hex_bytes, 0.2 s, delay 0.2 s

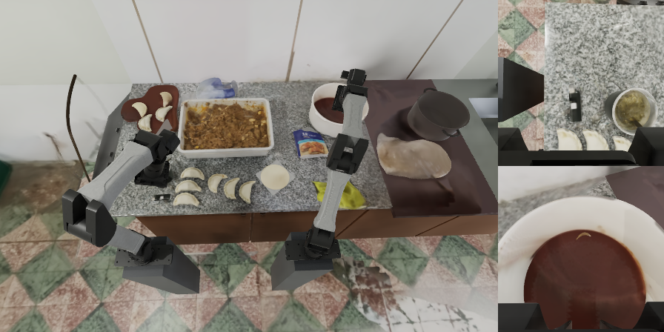R 414 875 782, 17 78 61, 96 0 -27, 31. L -290 847 415, -38 92 5, -4 -7 100, 37. Camera 992, 2 87 50, 100 -2 0

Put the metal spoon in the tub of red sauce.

7C88057808007D880090480080080080080080076C
